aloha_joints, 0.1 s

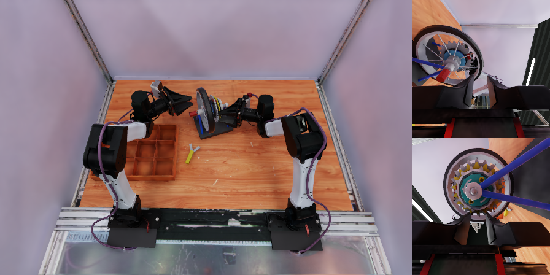R joints 15 121 61 50 -59 89, 404 -30 136, 27 96 -9, -17 -4 -98, 39. L joints -6 104 52 51 51 -89, 416 104 220, 55 -84 0, 0 0 100, 36. Camera -181 8 936, 51 3 -86, 2 -100 -2
[-0.111, 1.807, 0.911, 0.898, 0.882, -1.561, 0.40, 0.255, 2.114, 1.070, 0.864, -1.035, 1.555, 0.44]

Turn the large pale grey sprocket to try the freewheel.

[-0.111, 1.807, 0.911, 0.898, 0.882, -1.561, 0.41, 0.265, 2.111, 1.088, 0.832, -1.008, 1.551, 0.00]
